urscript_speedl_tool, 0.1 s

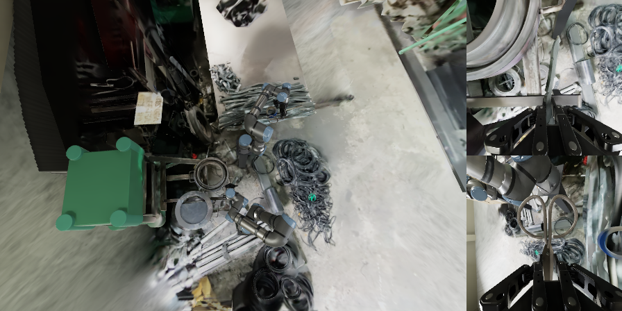R 457 1899 957, 2 86 -51, -18 51 84, 27. L -24 2058 232, 0 100 0, 100 0 2, 15. Camera 2182, 0 96 29, 100 0 0

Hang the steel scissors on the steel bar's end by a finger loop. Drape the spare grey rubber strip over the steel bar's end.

speedl(in_tool([0.000, 0.000, 0.000, 0.00, 0.00, 0.00]), a=5) # right
rq_move(254) # right
speedl(in_tool([0.000, 0.000, 0.000, 0.00, 0.00, 0.00]), a=5) # left
rq_move(134) # left
